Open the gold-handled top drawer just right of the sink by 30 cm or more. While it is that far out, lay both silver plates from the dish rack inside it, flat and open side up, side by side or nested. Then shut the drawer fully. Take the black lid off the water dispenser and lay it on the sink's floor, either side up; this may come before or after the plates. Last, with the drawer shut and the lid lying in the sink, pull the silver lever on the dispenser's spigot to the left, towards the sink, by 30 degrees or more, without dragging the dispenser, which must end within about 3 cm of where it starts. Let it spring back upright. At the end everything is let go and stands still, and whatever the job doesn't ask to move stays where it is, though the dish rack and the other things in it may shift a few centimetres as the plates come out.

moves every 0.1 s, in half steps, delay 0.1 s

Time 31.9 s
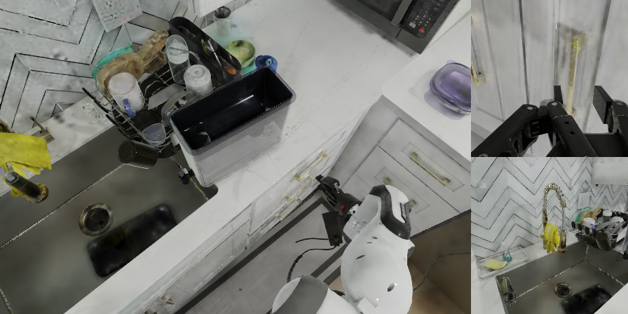C563 R569743352459548578468413537037e537628240

R497496496
R497498496
R497498496
R497498496
R497498496
R497498496
R484512518
R473526541
R462540562
R458552577498502500500
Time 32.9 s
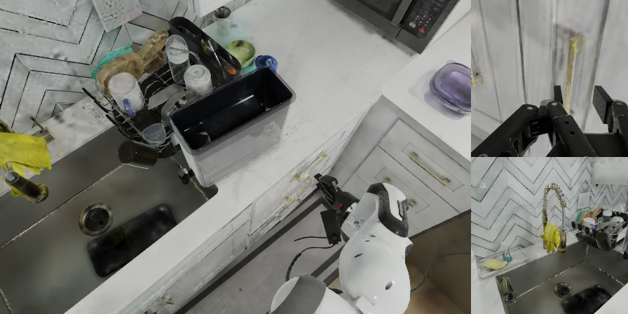C563 R567743354459548577467413537037e536628241

R469552573
R482546562
R499534542
R511522528
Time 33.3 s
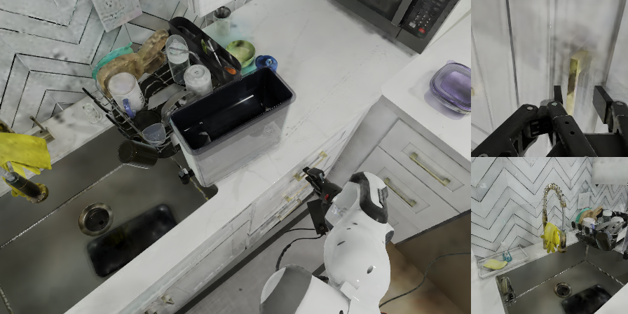C563 R560748362460550577466414538037e534633246

R512514520501502504462
R510510517501502504462
R506510515501502504465
R504510513502502502475
